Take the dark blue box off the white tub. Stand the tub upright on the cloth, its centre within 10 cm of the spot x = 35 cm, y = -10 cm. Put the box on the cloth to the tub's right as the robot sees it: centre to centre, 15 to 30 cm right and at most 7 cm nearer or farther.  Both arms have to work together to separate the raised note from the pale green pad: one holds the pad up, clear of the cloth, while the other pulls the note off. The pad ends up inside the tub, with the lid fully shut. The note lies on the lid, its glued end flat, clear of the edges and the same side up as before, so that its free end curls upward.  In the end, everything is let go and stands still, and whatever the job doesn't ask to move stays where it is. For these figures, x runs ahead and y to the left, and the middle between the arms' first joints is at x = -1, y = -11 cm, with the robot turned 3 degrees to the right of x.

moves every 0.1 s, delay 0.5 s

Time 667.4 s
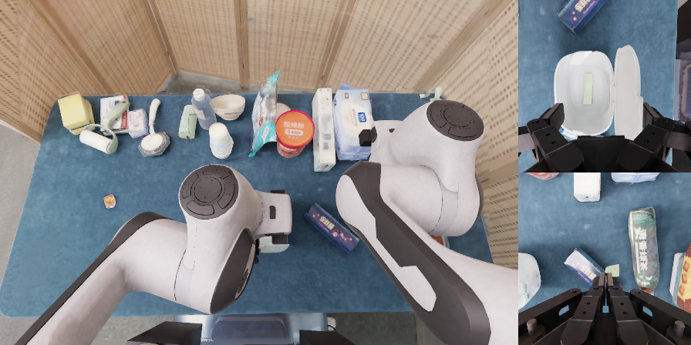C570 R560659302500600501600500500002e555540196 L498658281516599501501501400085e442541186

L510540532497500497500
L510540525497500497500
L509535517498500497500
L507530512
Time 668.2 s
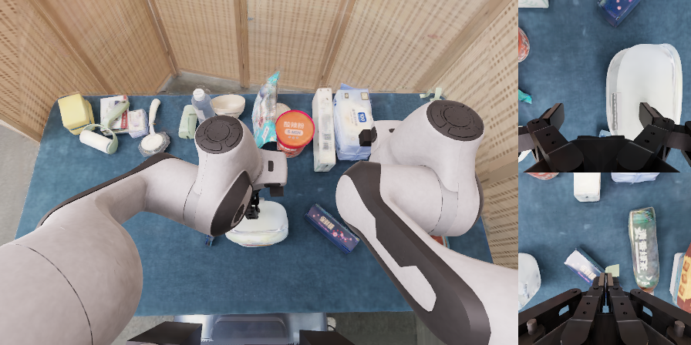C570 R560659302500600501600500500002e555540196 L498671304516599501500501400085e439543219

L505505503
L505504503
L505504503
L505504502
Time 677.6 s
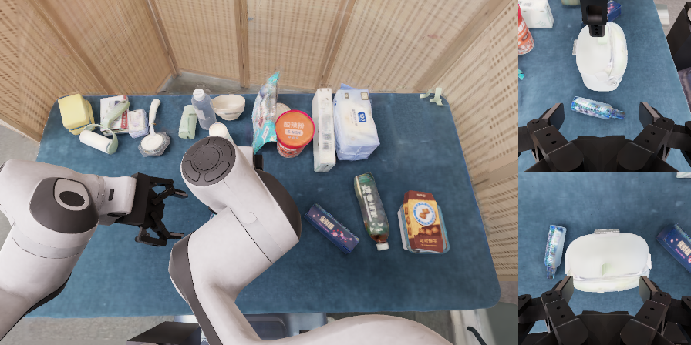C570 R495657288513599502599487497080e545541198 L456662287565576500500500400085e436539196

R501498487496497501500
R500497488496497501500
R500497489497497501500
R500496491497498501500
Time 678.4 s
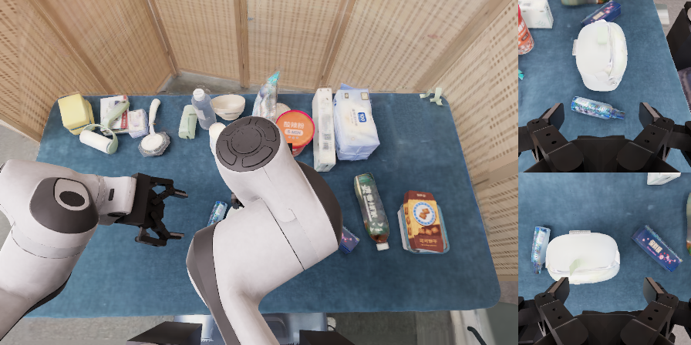C570 R506646288513599501599487497085e548540187 L456662287565576500500500400085e436539196

hold
hold
hold
hold
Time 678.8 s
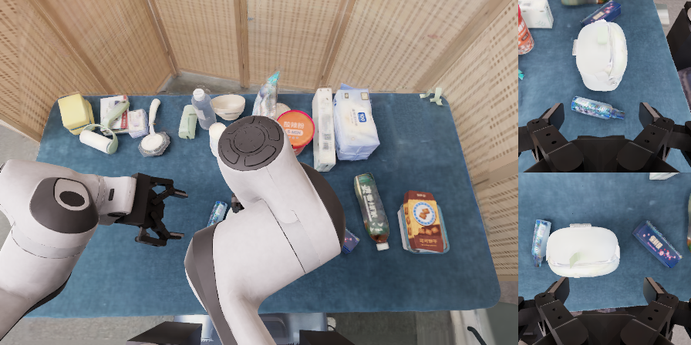C570 R506645286512599500599488499085e548540186 L456662287565576500500500400085e436539196

hold
hold
hold
hold
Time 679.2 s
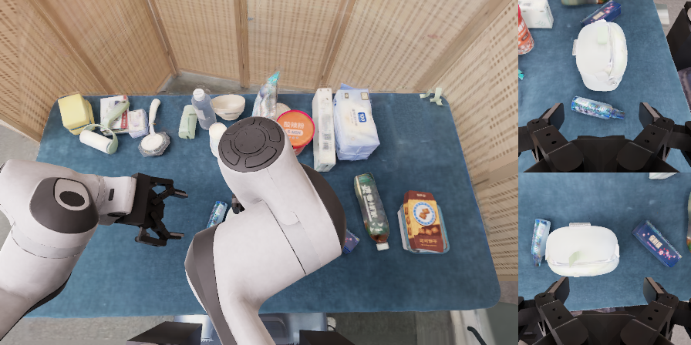C570 R507645286512599499599488499085e548540185 L456662287565576500500500400085e436539196

hold
hold
hold
hold
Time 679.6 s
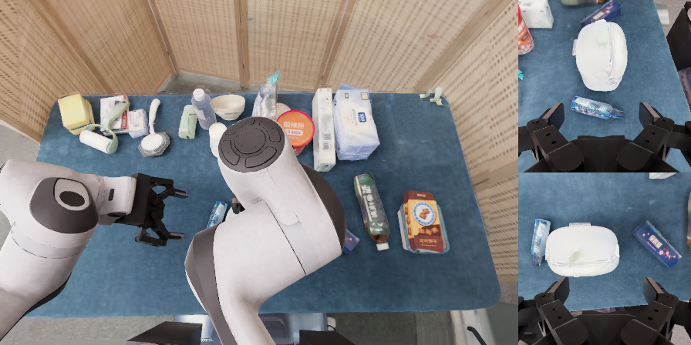C570 R507645286512599499599488499085e548540185 L456662287565576500500500400085e436539196

hold
hold
hold
hold
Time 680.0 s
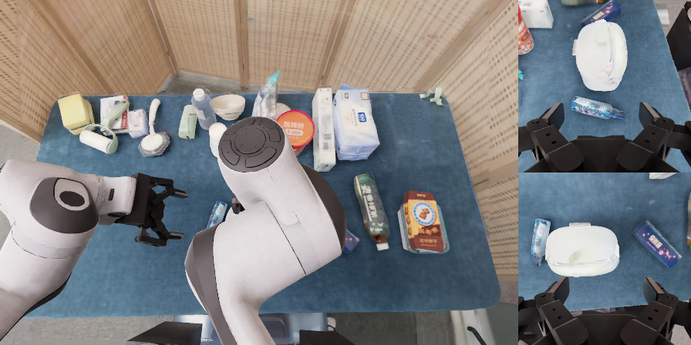C570 R507645286512599499599488499085e548540185 L456662287565576500500500400085e436539196

done
